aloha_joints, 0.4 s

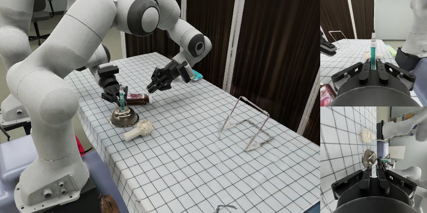R joints 11 49 4 -79 16 71 64, 455 -49 122, -86 9 -50, -50 6 86, 14. L joints -8 21 -2 -152 -97 107 128, 315 -30 86, -2 -97 -26, -100 2 1, 15. Camera -57 -878 653, 47 70 -54, 83 -56 0
[-0.142, 0.369, -0.038, -2.661, -1.692, 1.861, 2.238, 0.17, 0.187, 0.850, 0.074, -1.375, 0.281, 1.234, 1.109, 0.17]

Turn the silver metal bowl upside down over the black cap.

[-0.141, 0.371, -0.038, -2.662, -1.698, 1.860, 2.240, 0.50, 0.187, 0.850, 0.074, -1.375, 0.281, 1.234, 1.109, 0.17]
